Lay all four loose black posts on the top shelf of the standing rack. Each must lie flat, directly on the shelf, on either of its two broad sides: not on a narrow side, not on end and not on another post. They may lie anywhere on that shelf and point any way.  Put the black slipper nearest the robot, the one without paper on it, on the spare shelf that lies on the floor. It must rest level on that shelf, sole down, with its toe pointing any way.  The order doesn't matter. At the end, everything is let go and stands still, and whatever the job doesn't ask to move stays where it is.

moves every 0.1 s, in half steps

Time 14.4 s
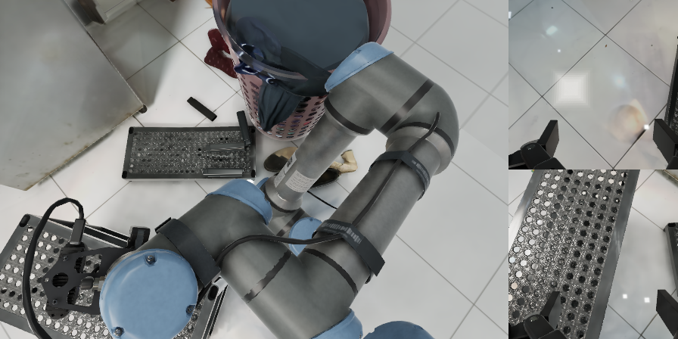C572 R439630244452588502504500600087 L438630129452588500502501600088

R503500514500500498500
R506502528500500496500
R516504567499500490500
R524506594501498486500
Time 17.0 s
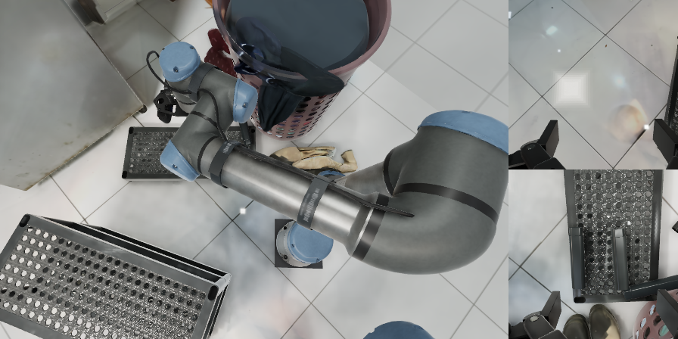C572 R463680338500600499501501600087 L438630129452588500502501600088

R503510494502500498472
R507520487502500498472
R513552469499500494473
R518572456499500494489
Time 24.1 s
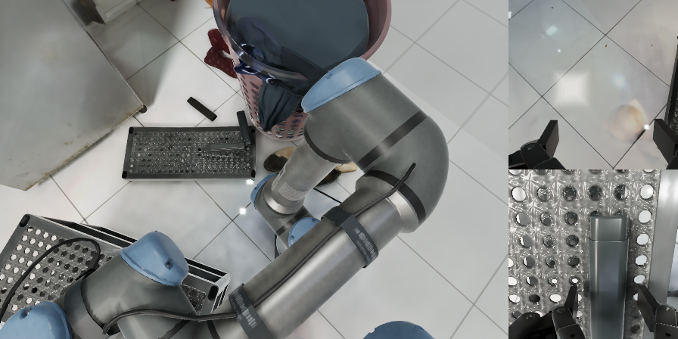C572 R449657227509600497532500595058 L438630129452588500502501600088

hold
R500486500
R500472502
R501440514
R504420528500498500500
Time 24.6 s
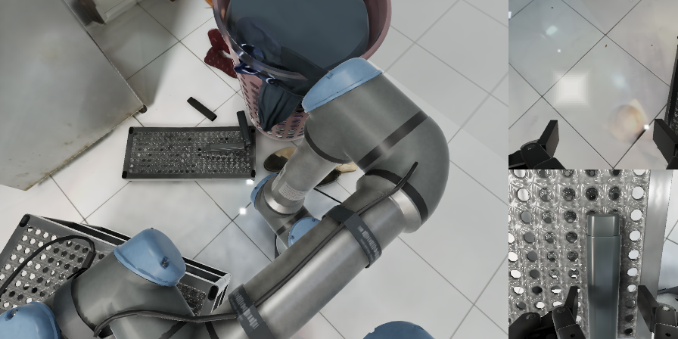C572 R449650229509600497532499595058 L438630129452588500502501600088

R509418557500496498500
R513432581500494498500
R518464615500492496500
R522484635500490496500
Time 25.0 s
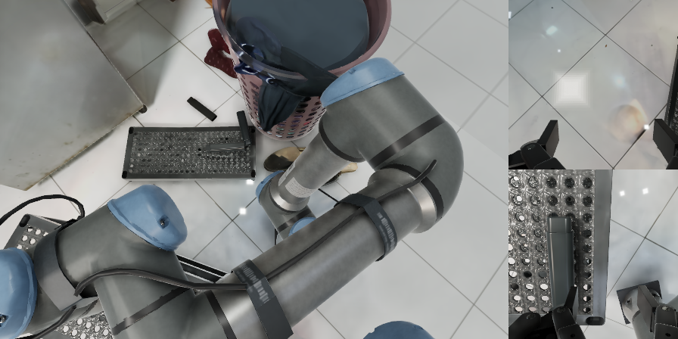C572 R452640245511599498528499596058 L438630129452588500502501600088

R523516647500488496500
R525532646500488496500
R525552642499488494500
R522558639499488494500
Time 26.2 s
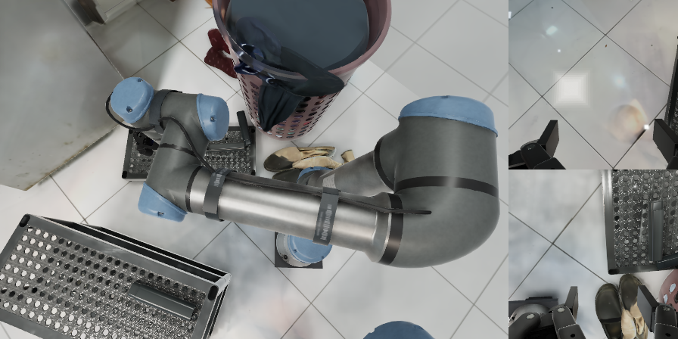C572 R464676317522598500506499600058 L438630129452588500502501600088

R519608607500490496500
R517610605500490496500
R517616599499490494500
R516618595497492494500
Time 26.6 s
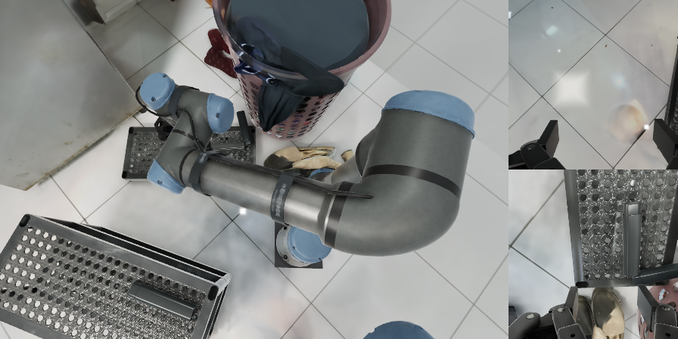C572 R467697336524597501500499600058 L438630129452588500502501600088

R515612583498494496500
R512602573500494496500
R508574547
R505550532
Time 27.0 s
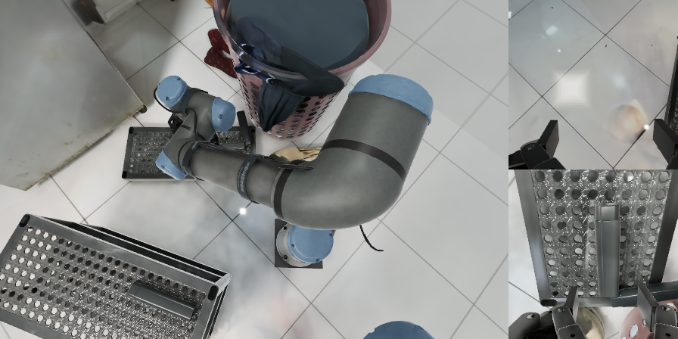C572 R469713347526597501496500600058 L438630129452588500502501600088

R503520512
R503510506
hold
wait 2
R500512502
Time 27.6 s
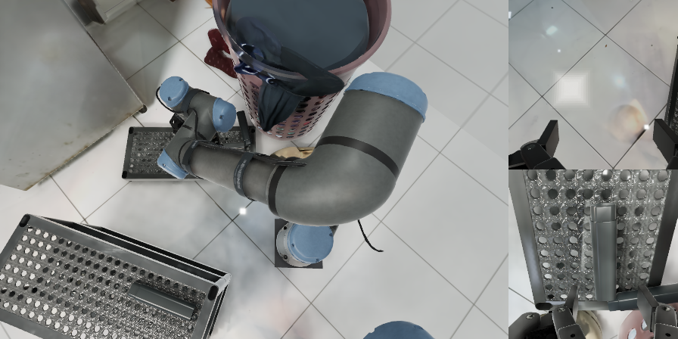C572 R469715349526597501496500600058 L438630129452588500502501600088

R502526502
R504558504
R506580503
R506586503
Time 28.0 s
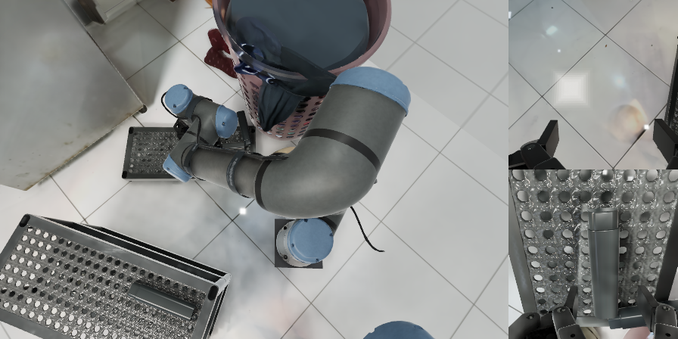C572 R470726349526597501496500600058 L438630129452588500502501600088

R506574501
R504552500
R504536500
R502516500498498500462
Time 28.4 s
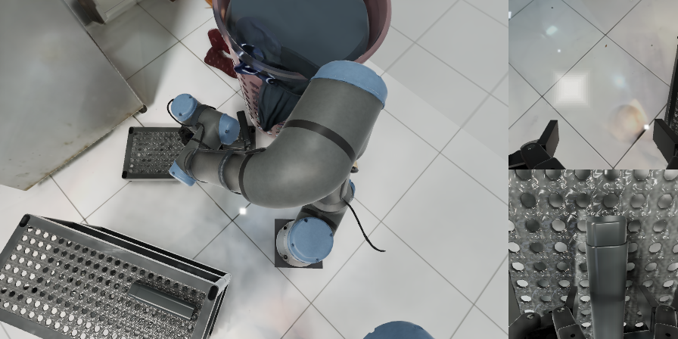C572 R471735349526597501496500600058 L438630129452588500502501600088

R502506500498498500462
R500500500500500500462
R500500500500500500479
R500500500500500500486
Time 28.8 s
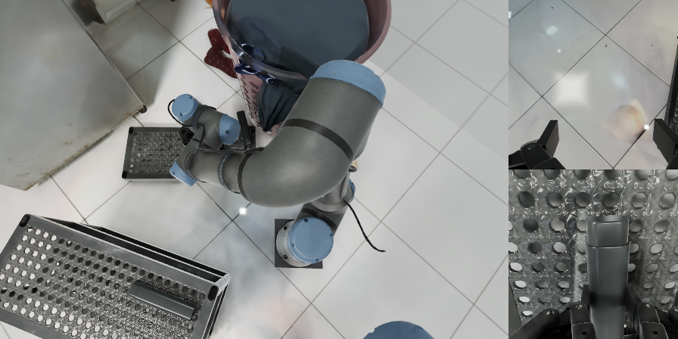C572 R471735349526597501496500600034 L438630129452588500502501600088

R500500500500500500486
R500500500500502500486
hold
hold
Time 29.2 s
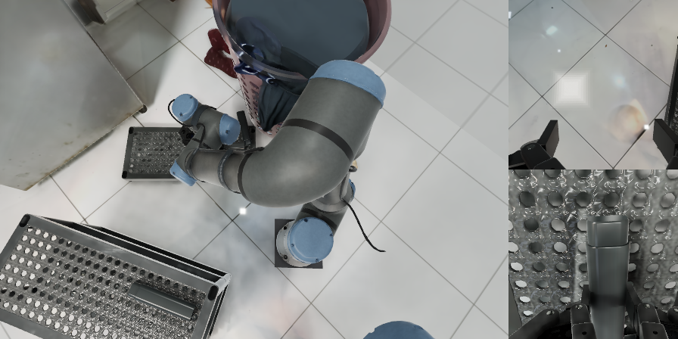C572 R471735349526597501496500600034 L438630129452588500502501600088

hold
R498486500
R498472498
R493434491
R486408481
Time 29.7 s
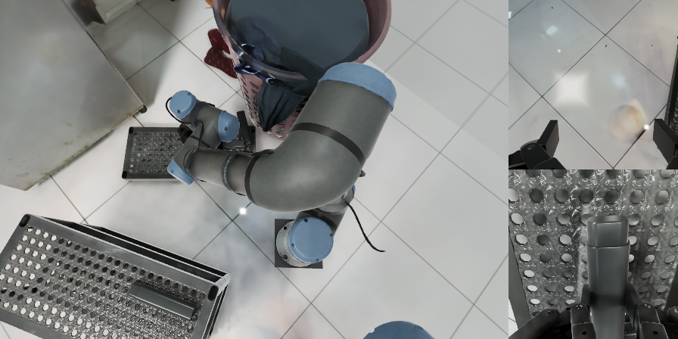C572 R471728348526596501496500600034 L438630129452588500502501600088

R473380462500504500490
R465374447500506500490
R454374430500508502490
R451380422502508502490
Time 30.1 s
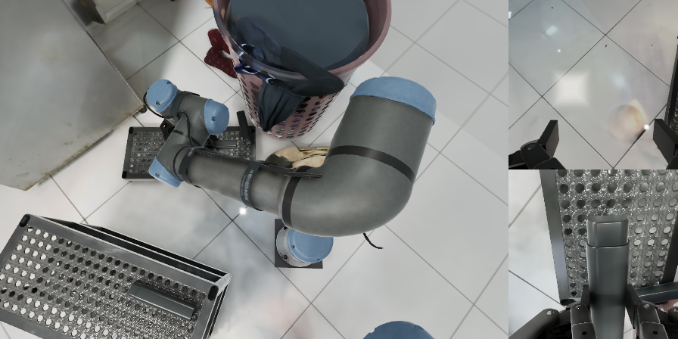C572 R464706338526596500500500600034 L438630129452588500502501600088

R444386415500510502490
R444388411500510500490
R442394407500510500490
R441396405502510500490
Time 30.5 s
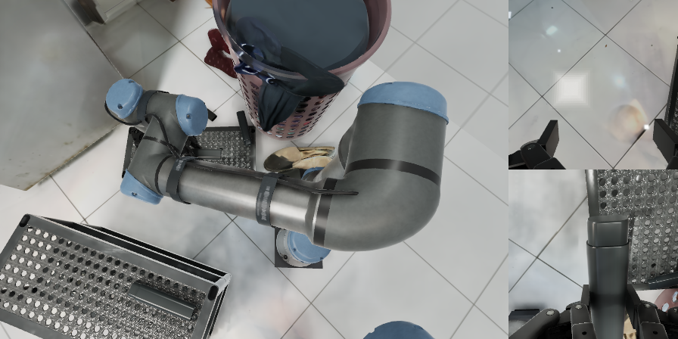C572 R454686322526596498506500600034 L438630129452588500502501600088

R439398403500510502490
R439398403500510502490
R439400401500510500490
R437402401500512500490
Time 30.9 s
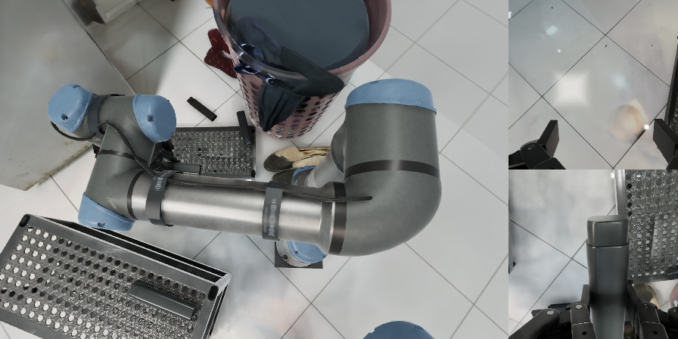C572 R443667304526597497512500599034 L438630129452588500502501600088

R437406399500512500490
R435410397500512500490
R434414393500510500490
R432418392500510500490
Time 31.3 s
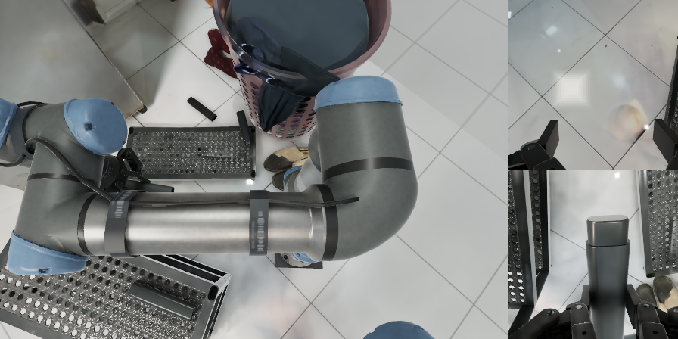C572 R431651286525597495520500598034 L438630129452588500502501600088

R432428388500510500490
R428434384500512500490
R425452378500512500490
R423466374500512500490
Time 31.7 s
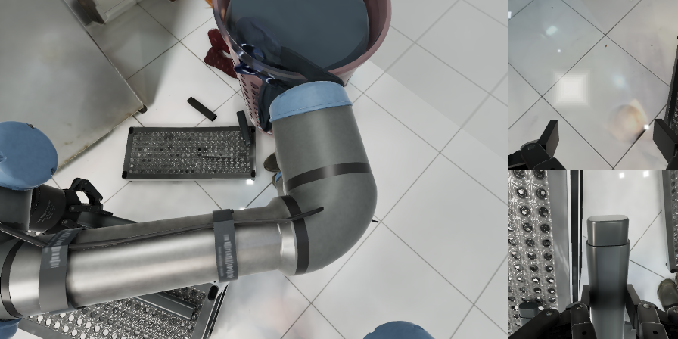C572 R418640264525597493527500596034 L438630129452588500502501600088

R427500380500510498490
R430520386500510498490
R446552412500506500490
R458568431500506500490
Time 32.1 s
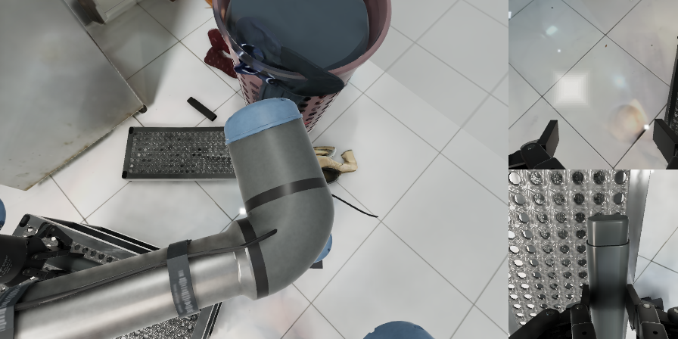C572 R406644245525597492532500595034 L438630129452588500502501600088

R479574464
R488564477
R497544492
R500534496
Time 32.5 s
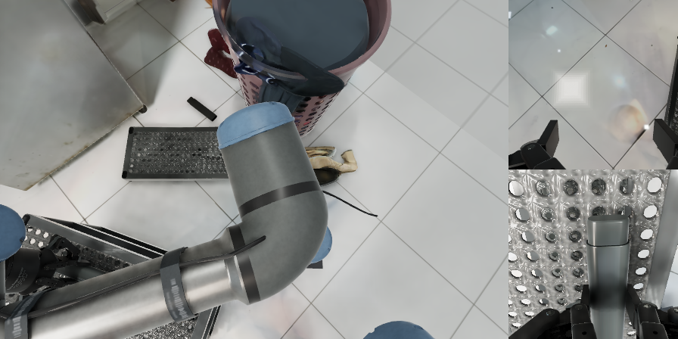C572 R404655242525596491533500594034 L438630129452588500502501600088

R500518498
R500508498
hold
hold
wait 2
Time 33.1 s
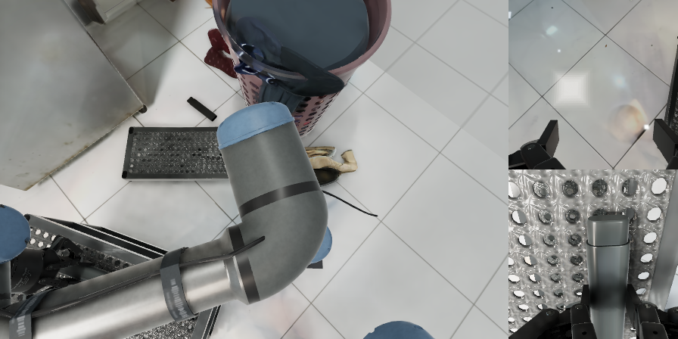C572 R404656242525596491533500594034 L438630129452588500502501600088

R500500500500500500524
R500500500500500500524
R500500500500500500524
R500500500500500500515
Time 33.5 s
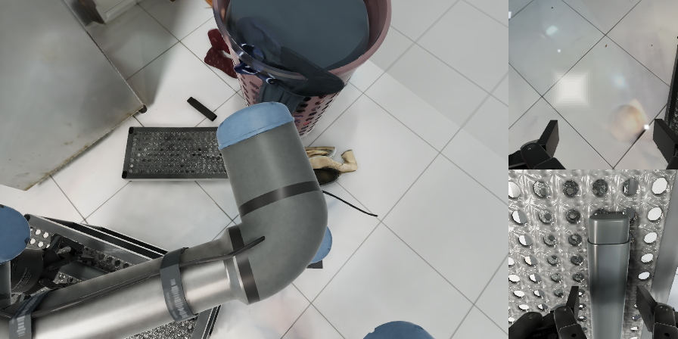C572 R404656241525596491533500594057 L438630129452588500502501600088

hold
hold
hold
R500486500500500500490
R500474502500500500490
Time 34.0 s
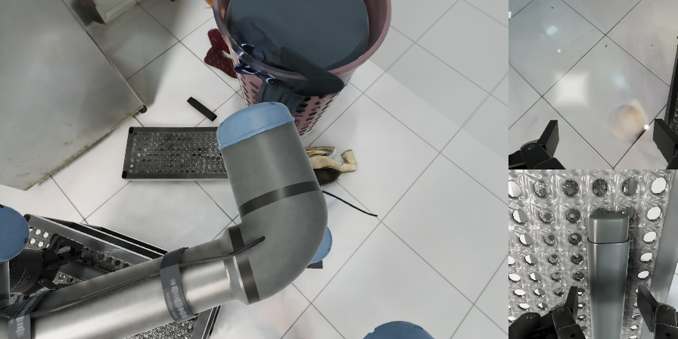C572 R404656241525596492533500594058 L438630129452588500502501600088

R509444511502502502490
R518426521504504502500
R536420547510508503500
R550430564514512503500
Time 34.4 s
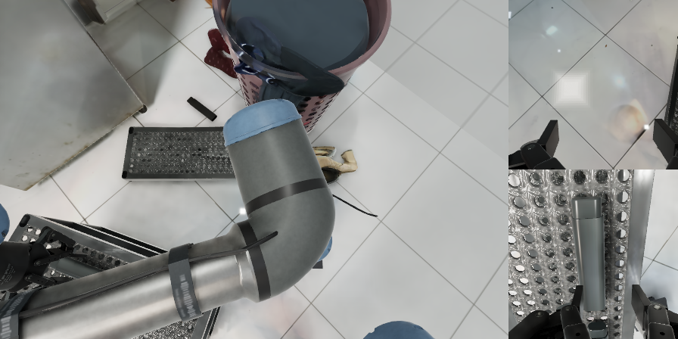C572 R406644245525597493535498594048 L438630129452588500502501600088

R572458590520516504500
R586478605525520506500
R595508616529522507500
R594520614529522507500
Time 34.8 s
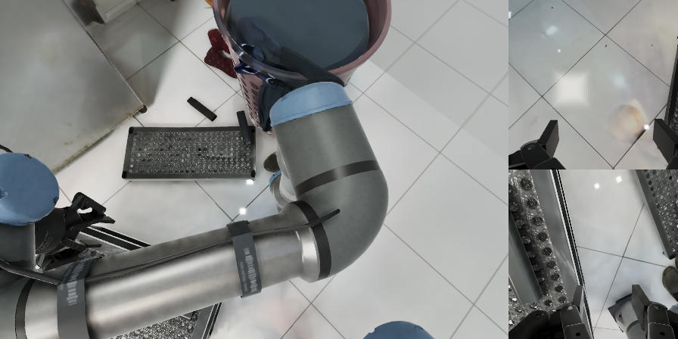C572 R423640265521598507547484587048 L438630129452588500502501600088

R592538612529522509500
R590544611529524509500
R588554609529524511500
R586558607527524512500
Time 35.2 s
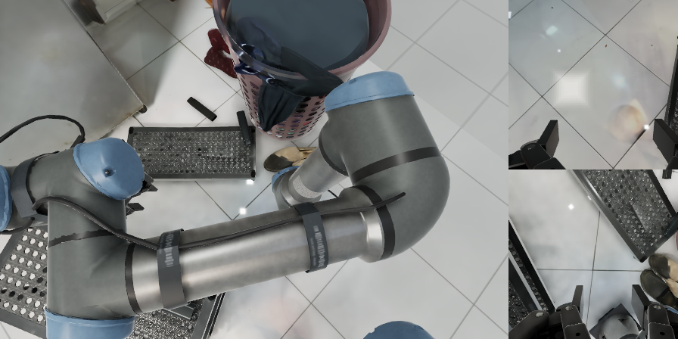C572 R439649285517596522560472575048 L438630129452588500502501600088

R586566605527522514500
R583568603527524516500
R583574599527522516500
R581576599527522516500
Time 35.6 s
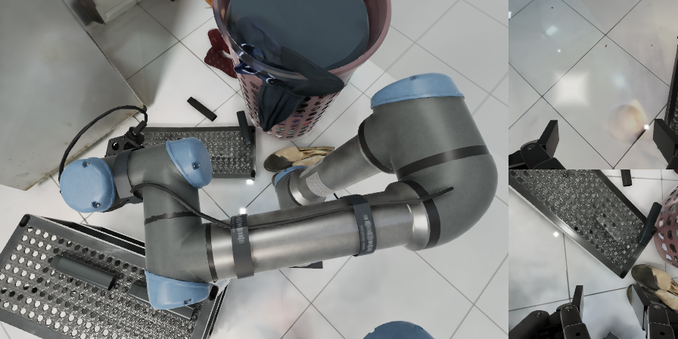C572 R454661303512592536573467560048 L438630129452588500502501600088

R579582597525520516500
R577584596525520516500
R576590590523520516500
R574594588523520516500
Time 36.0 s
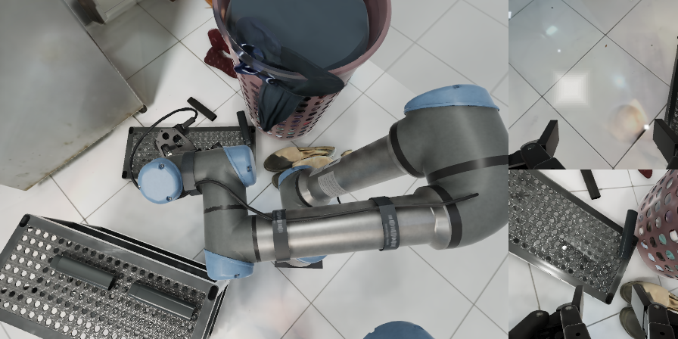C572 R468677320509587549583466544048 L438630129452588500502501600088

R572600586522518518500
R568602582522516518500
R565608579522514516500
R563610577520514516500
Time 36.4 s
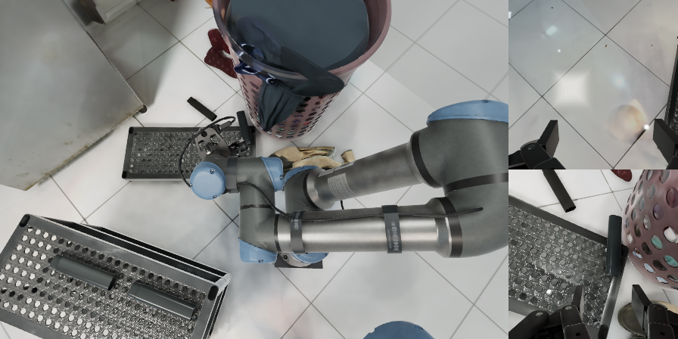C572 R480696335505580560590471531048 L438630129452588500502501600088

R556602565517512515500
R549592556515510513500
R533566537511508507500
R524544526506506503500
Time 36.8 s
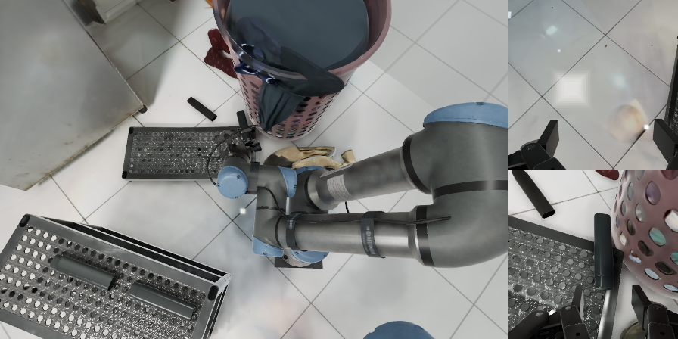C572 R487711344503575566594475524048 L438630129452588500502501600088

R511518511
R507508505
hold
hold
R503508508502498502500
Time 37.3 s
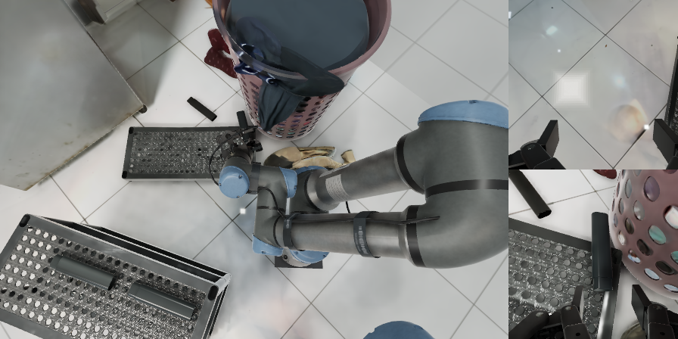C572 R488713345503574567594476522048 L438630129452588500502501600088

R503516514
R503538532506498501500
R500554546508498501500
R503570560510498501500
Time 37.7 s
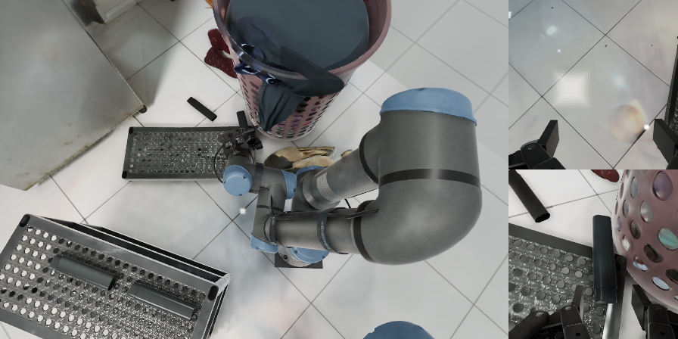C572 R488720352501572570594477523048 L438630129452588500502501600088

R504572566510498501500
R503560558506498499500
R502546546
R498528528
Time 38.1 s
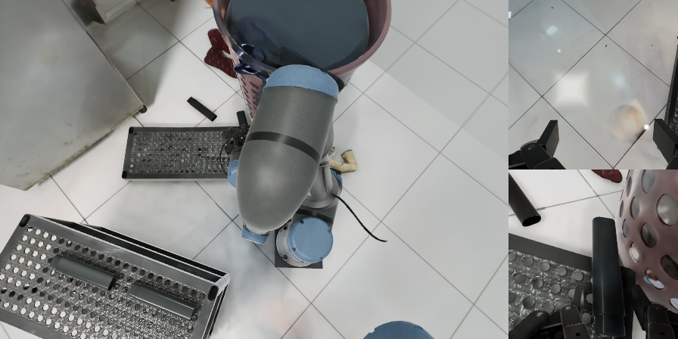C572 R489730361500569572594476523048 L438630129452588500502501600088

R500522522
R499510510
R501504506
hold
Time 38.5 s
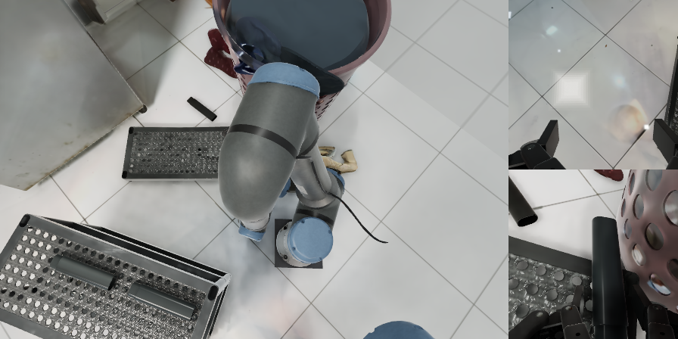C572 R489732363500569572594476523048 L438630129452588500502501600088

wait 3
R499506506
R499512512
R499512512502500500472
R501504506502500500472
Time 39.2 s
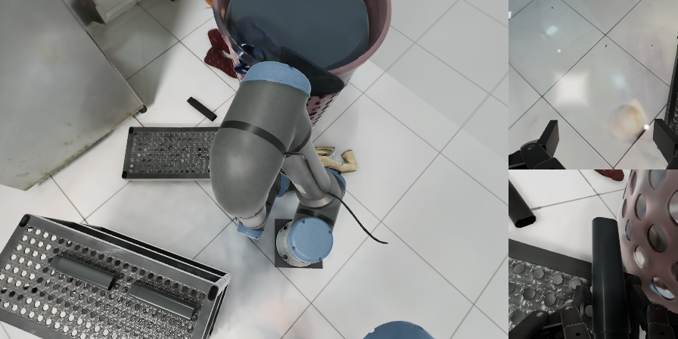C572 R489733365500569573594476523041 L438630129452588500502501600088

R500500500500500500473
R500500498500500500484
R500500500500500500485
R500500500500500500485
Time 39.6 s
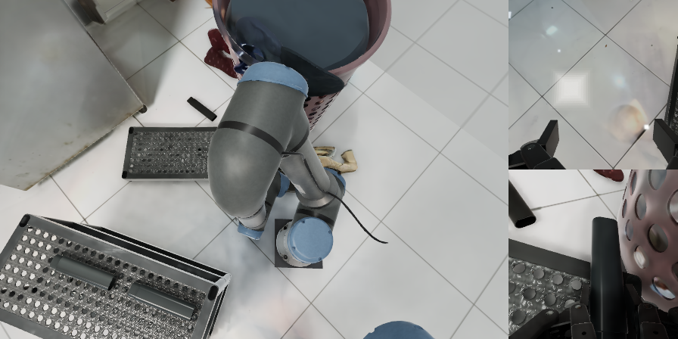C572 R489734365500569573594476523035 L438630129452588500502501600088

hold
hold
hold
hold
R500486500
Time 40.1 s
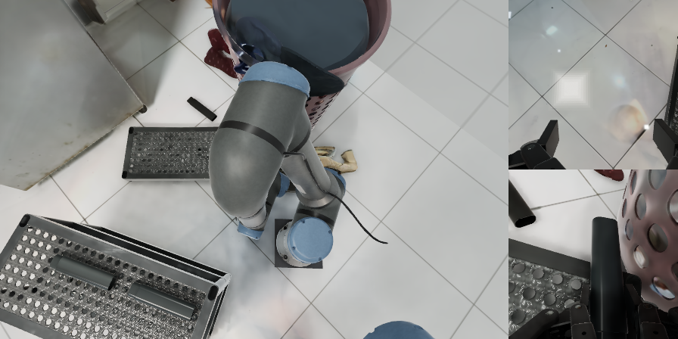C572 R489733365500569572594476523035 L438630129452588500502501600088

R498472498
R491436487500498498490
R484410475498496496490
R466386451497490494490
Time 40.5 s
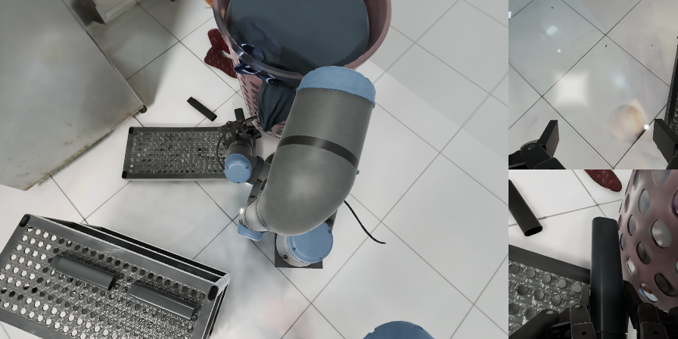C572 R487722362500570572593474525035 L438630129452588500502501600088

R454380436495486492490
R442384415495482490490
R440388411493480491490
R439398401493478493490
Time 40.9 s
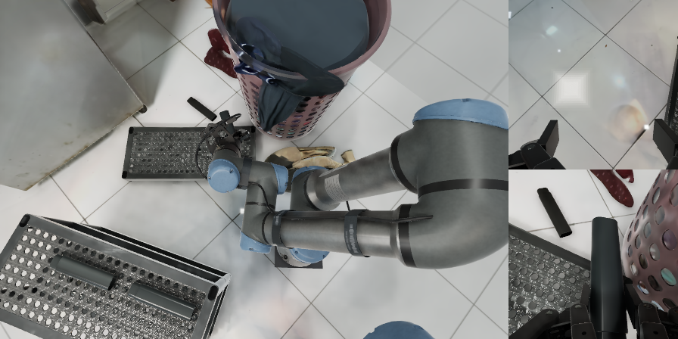C572 R477701347497573569588469536035 L438630129452588500502501600088

R441400399493478493490
R442404393493480495490
R442404393493480495490
R444406390494478497490
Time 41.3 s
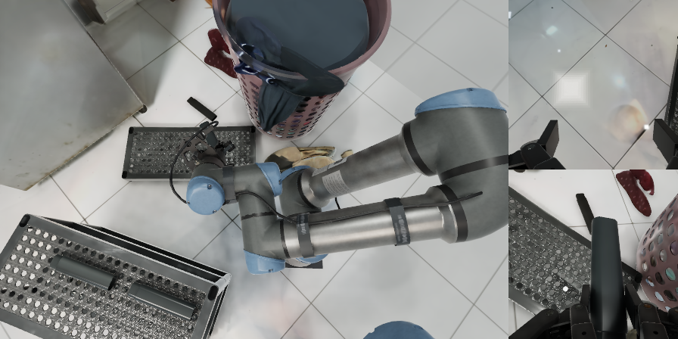C572 R467684328491576565581467549035 L438630129452588500502501600088

R446406390494478497490
R446408388494478499490
R446408388494478499490
R448410386496476498490
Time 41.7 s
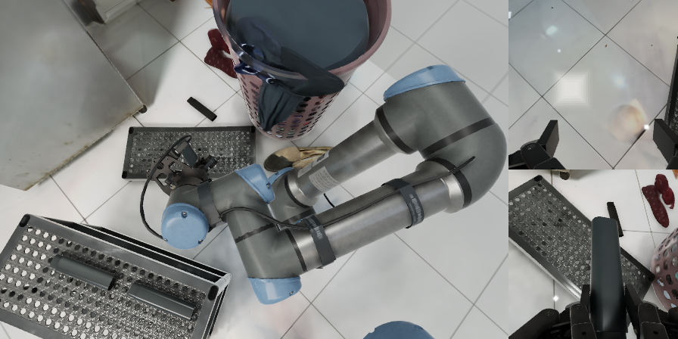C572 R457667307483578560572468561035 L438630129452588500502501600088

R448410386496476498490
R449416382496476498490
R449418382496478500490
R451424376498476502490
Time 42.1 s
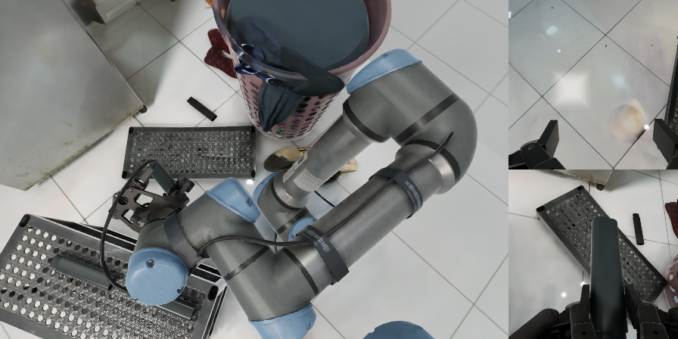C572 R448651286475580555562470572035 L438630129452588500502501600088

R451426374498476502490
R452436370498476504490
R452440366499476506490
R455454359501476508490
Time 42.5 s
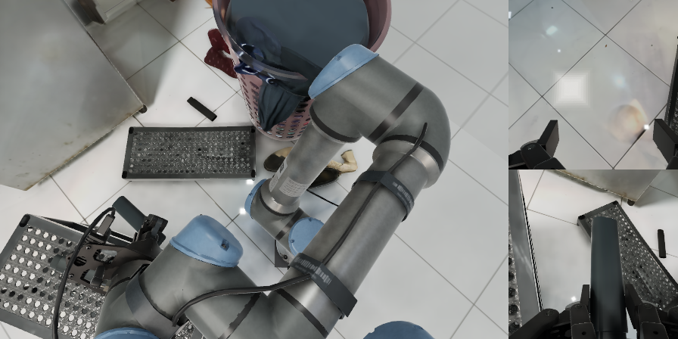C572 R439640262465579550551472581035 L438630129452588500502501600088

R457460357501474510490
R463478353501476514490
R467490352501476516490
R471514350503478516490
